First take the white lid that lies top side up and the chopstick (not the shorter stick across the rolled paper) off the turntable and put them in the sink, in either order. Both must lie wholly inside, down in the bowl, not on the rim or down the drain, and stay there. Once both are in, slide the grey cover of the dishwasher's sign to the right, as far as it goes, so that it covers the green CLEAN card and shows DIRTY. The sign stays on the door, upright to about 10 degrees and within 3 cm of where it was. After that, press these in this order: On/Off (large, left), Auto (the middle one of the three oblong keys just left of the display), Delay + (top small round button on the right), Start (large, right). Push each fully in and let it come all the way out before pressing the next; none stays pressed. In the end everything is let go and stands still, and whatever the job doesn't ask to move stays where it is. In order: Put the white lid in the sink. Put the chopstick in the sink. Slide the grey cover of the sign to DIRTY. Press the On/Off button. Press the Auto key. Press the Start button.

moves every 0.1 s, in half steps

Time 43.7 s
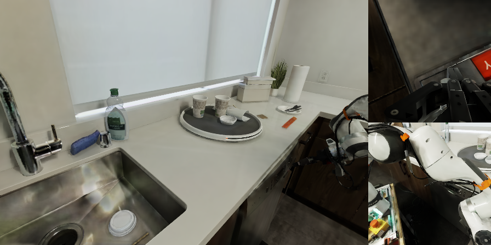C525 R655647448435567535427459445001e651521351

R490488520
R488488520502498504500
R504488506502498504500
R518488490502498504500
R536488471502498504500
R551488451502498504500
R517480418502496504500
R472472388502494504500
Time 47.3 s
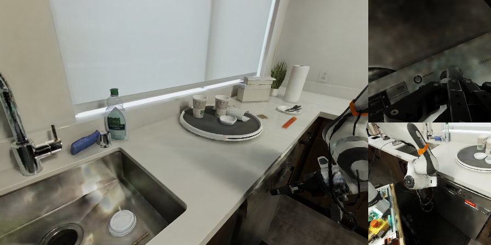C525 R588627377433566535429458444001e629475317

R500504504
R500504504
R498504502
R498504502
R498504502
R498504502
R498504502
R498504502
R498504502
R498504502
R498504504
hold
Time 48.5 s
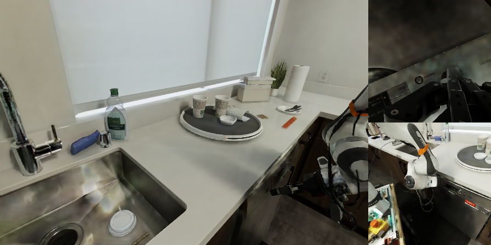C525 R588628378433566535429458444001e629475317

hold
hold
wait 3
R496498502
R492500504
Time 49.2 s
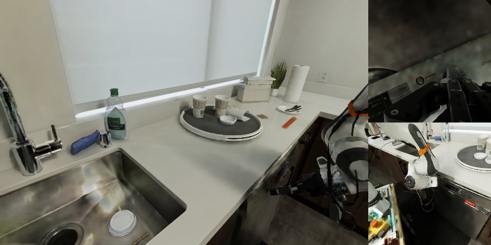C525 R588628378433566535429458444001e629476318

R488502508
R484504510
R484506510
R484506510
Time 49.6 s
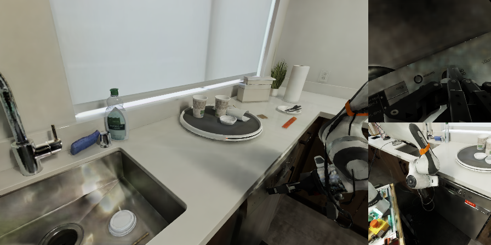C525 R586628379433566535430458442001e628476318

R486506510
R486506510
R488504508
R488504508
R488504508
R488504508
R488504508
R488502508
R488502508
R488502508
R502502494
R518502480
R542500485508494498500
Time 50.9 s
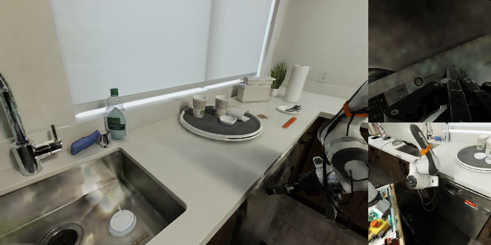C525 R586629379433566535429458443001e627477319

R568498491516486494500
R582492515526478490500
R589488535532472485500
R577488543530470488500
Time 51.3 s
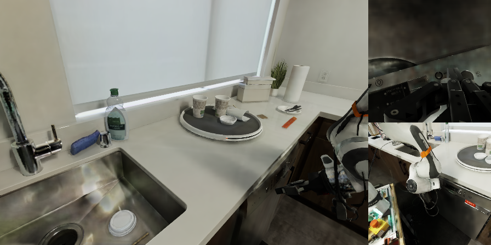C525 R596629382434566536433470432001e630477320

R563488547528472488500
R535494541520478492500
R515502536516482494500
R502506520508488498500
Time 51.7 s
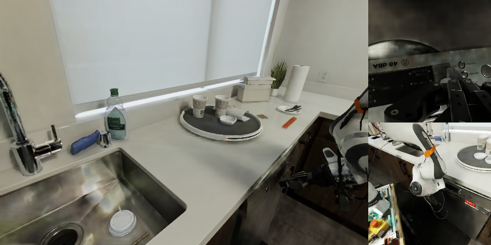C525 R602628389434566537438480424001e632477321

R502506508504490498500
R504506498502494500500
R504502494
R504500492
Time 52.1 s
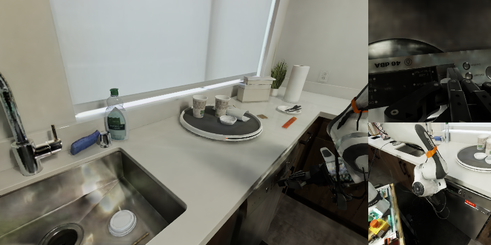C525 R601629391434566536439482423001e632479323

R504498492
R504498494
R506498494
R504498496
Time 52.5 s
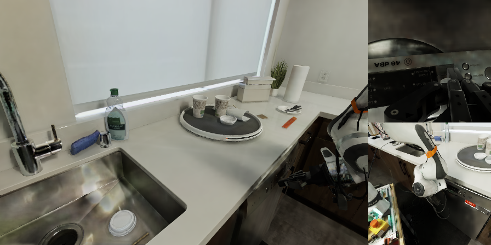C525 R602629390433565536441482422001e632479323

R502498496
R500498494
R498498496
R498498496
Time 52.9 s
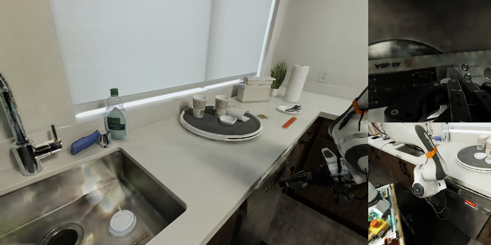C525 R602629390433565536441482422001e632479323

hold
hold
hold
hold
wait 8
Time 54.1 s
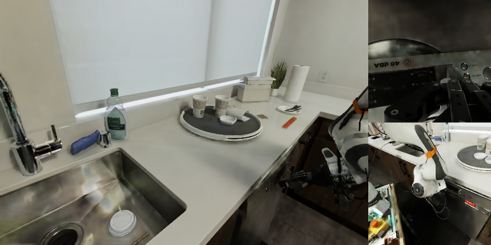C525 R602628390433565536441482422001e632478323

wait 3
R496502504
R494502508
R492504510
R490504514
R492504514
R492504514
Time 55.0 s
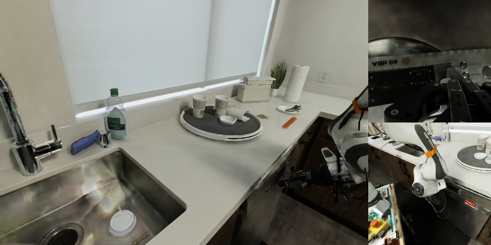C525 R601628390433565536441482421001e632478322

R494506512
R496506510
R496506510
R496506510
R496506510
R498508508
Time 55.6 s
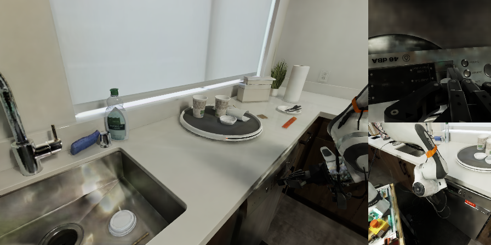C525 R601628391432564536441482421001e632478323

R500510504
R500510502
R500510500
R500506500
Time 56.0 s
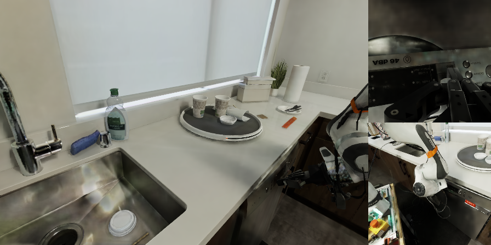C525 R601628391432565536441482421001e632479323

R500504500
hold
hold
hold
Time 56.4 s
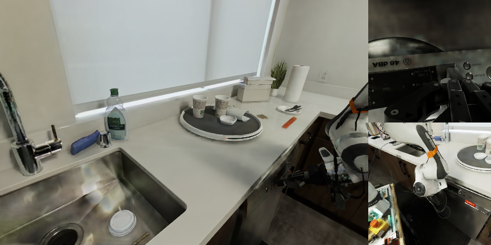C525 R601629391433565536441482422001e632479323

R498500504
R494500508500498498500
R492500510
R490502510
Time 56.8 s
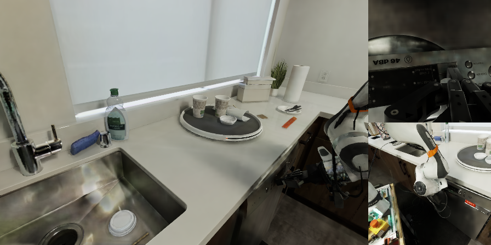C525 R600629392433566536441482422001e631479323

R490504508
R490504508
R490504508
R490502508
R490502508
R490502508
R490502508
R490502508
R490502508
R490502508
R506502492
R524502478
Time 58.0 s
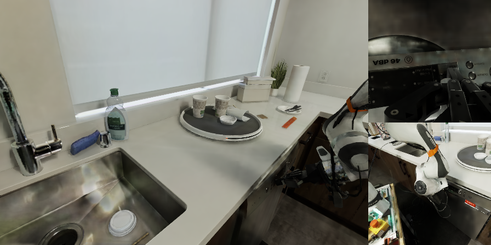C525 R600629393434566535441482422000e631479323

R558496501494506504500
R592490526488512508500
R619480568482518512500
R632472600478522518500
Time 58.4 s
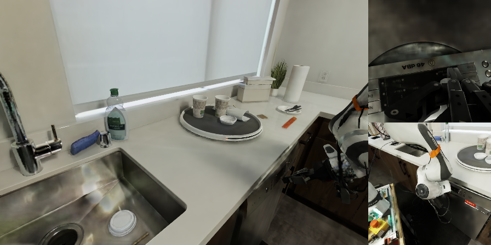C525 R612628398436568536435477428000e634480325

R626474610478522520500
R616480608476520520500
R595492588478516516500
R579498575478512514500
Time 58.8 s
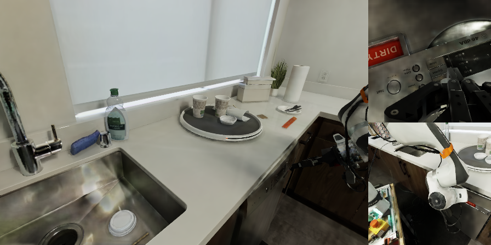C525 R629624415436567538428466439000e640483329

R545504555484506512500
R521508544488502510500
R506508522492498508500
R502508504494496508500
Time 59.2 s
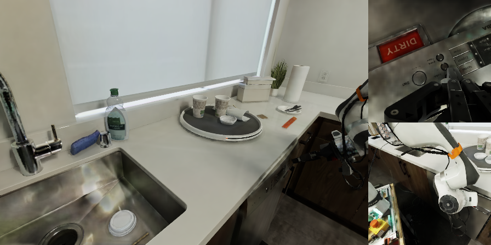C525 R633624424436567538427461444000e641487333

R502506492496494506500
R502502486496494506500
R502500484496494506500
R502498484496494506500
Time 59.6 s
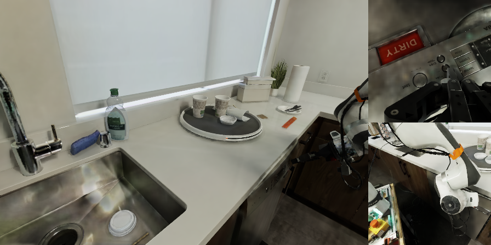C525 R632625424435567536427460444000e641488334

R504498486498496506500
R508498492
R506498494
R504500496
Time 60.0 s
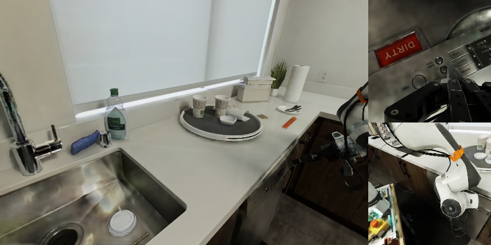C525 R633624422433565535429458444000e642488334

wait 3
R494502504
R490502508
R486502510
R486504512
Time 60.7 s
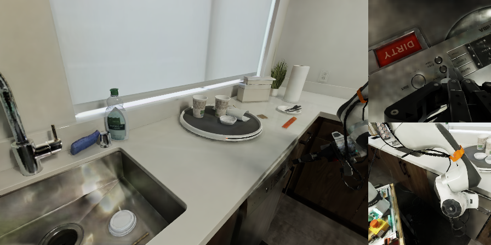C525 R633624423433565535429458443000e642489334

R488504510
R492504510
R494504508
R496504508
R496504506
R496504506
R496502506
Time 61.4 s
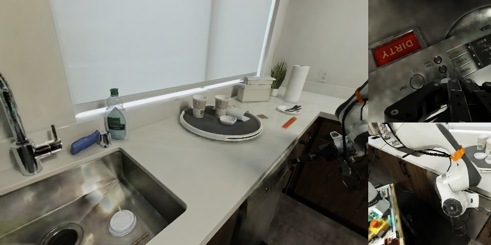C525 R632625423432565535430458443000e642489335

R498502506
R500502506
R502502504
R502502504
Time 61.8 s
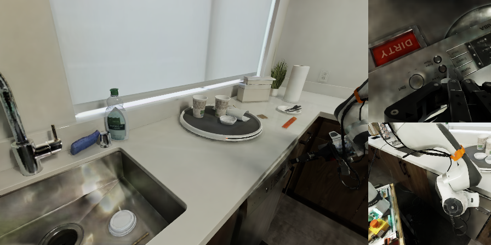C525 R631625424432565534430458443000e642489335

hold
hold
R498502504
R494502506
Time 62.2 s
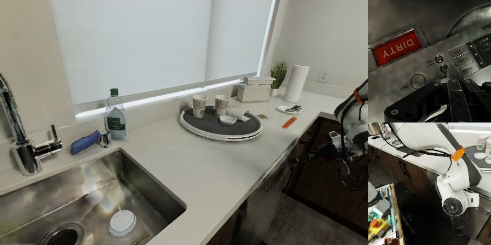C525 R632625424433565535429458443000e642489335

R492502508
R490504510
R492504510
R492504510
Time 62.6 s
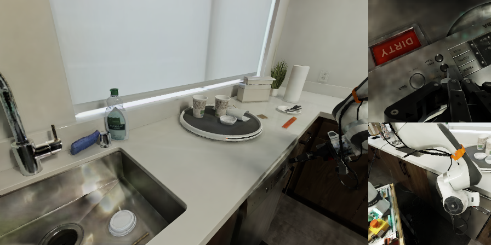C525 R631625425433565535429458443000e641490335

R492504510
R492502510
R492502510
R492502510
R492502510
R492502510
R492502510
R492502510
R506502496
R518502484
R542506481
R562510481
R570512499
R566512517
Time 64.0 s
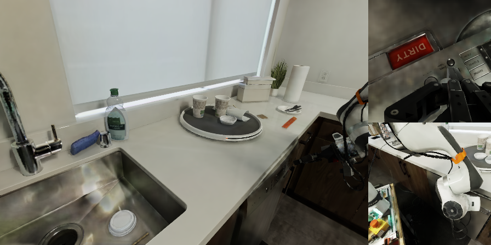C525 R638627425435567537427459446000e643491336

R538510527502494502500
R514510528502492502500
R498508518500492502500
R490504510500492504500
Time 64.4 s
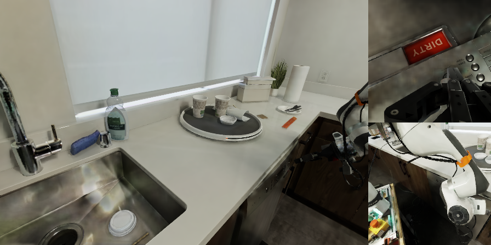C525 R641629430436567538426460445000e644494339

R490502502498492504500
R490500500498494504500
R492498498498494504500
R492498496498494504500
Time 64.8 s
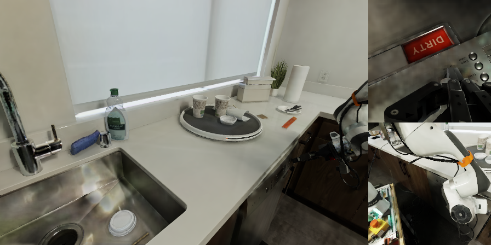C525 R639629432435566538427460445000e644496340

R492498496498494504500
R492498496498494504500
R492498498498494504500
R490498498498496504500
R488500500498494504500
R486500502498494504500
R486500502498494502500
R486500502498494502500
R486500502498494502500
R486500502498494502500
R486500502498494502500
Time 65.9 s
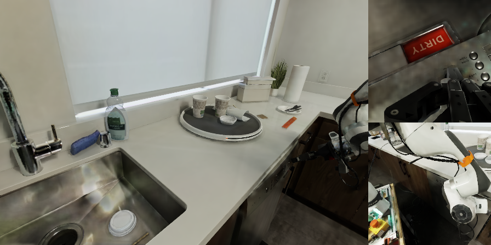C525 R639629433435566537427460445000e644496340

R486500502498494502500
R486500502498494502500
R486500502498494502500
R504498484498494502500
R521498466498494502500
R545472443498494502540
R565448421500494504540
R567424413500494506540
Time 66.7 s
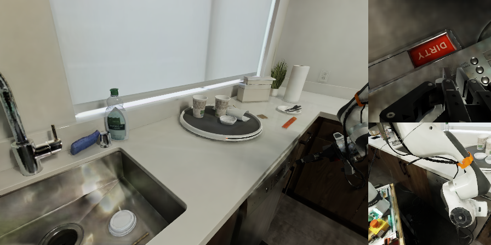C525 R645629429436568536426460446017e645494339

R559404413502494506540
R539408423504494506540
R521420432502494506540
R503444444502492506540
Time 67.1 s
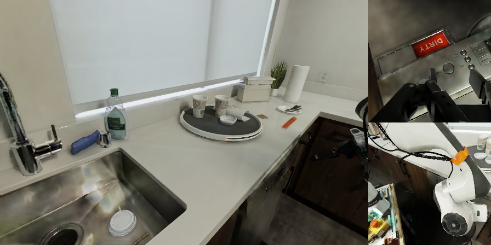C525 R653619423437568537426461446052e648487333

R495462452500492506540
R493474460500492506532
R493480464500494506524
R493482466500494506515
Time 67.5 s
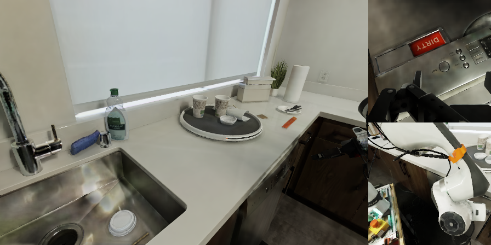C525 R653618421436567537426460445085e648485331

R493480468500494506506
R498480472500494506500
R502482482
R504488490
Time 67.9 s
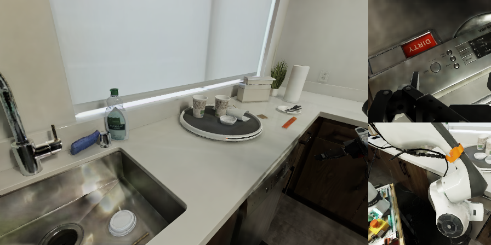C525 R652616418434566535429458444088e649484329

R502496496
hold
R498506502
R498506504
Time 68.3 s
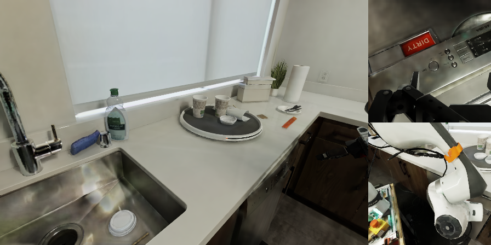C525 R652615417433565535429458443088e649483329

R498506504
R498506504
R498506504
R498506504
R500506504
R500506504
R502506504
R502504504
R502504506
R502502506
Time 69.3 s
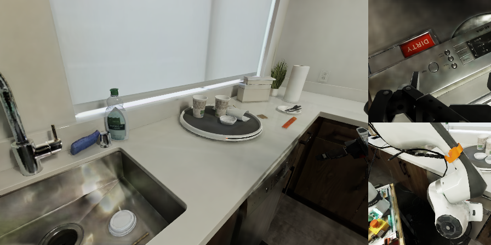C525 R652615417433566535429458443088e649484329

R502502504
hold
hold
hold
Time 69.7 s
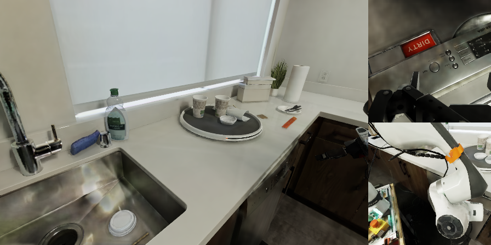C525 R652616418433566535429458443088e649484329

hold
hold
hold
hold
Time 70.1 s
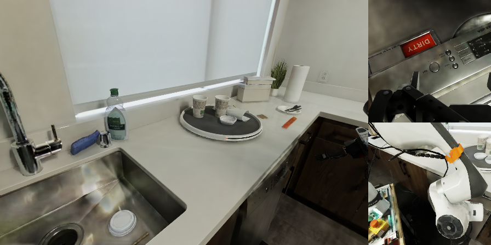C525 R652616418433566535429458443088e649484329

hold
hold
hold
hold
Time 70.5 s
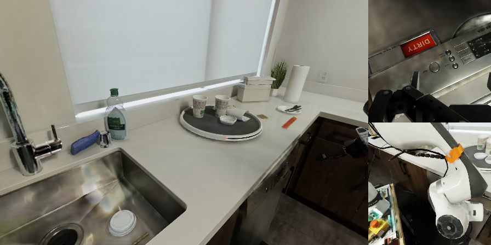C525 R652616418433566535429458443088e649484329

hold
hold
hold
hold
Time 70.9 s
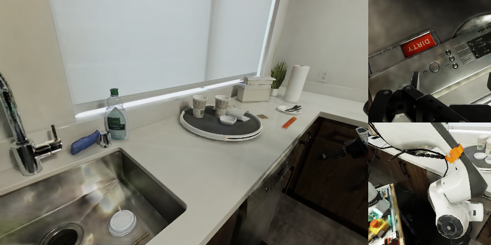C525 R652616418433566535429458443088e649484329

done
